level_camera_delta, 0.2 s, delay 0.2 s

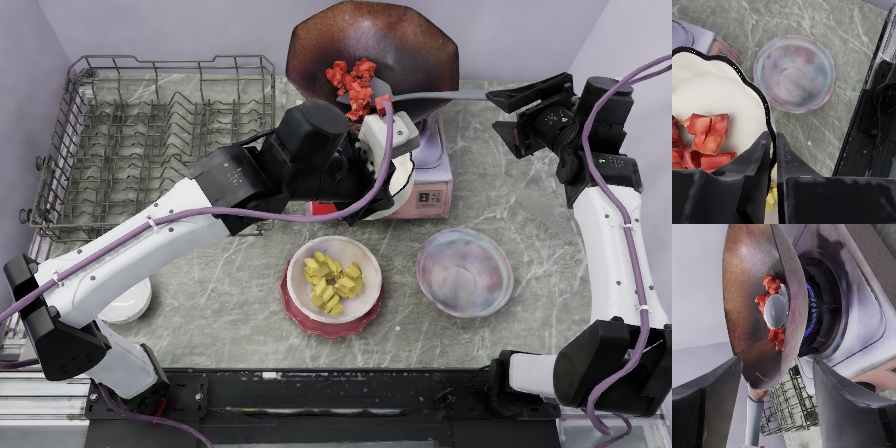R 293 650 580, -23 41 88, 38 87 -30, 53. L 96 626 390, 83 47 31, 39 -9 -92, 6. Camera 956, 4 87 48, 100 -4 0

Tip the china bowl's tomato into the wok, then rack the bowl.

R500500500500500500501 L511460562506505488494
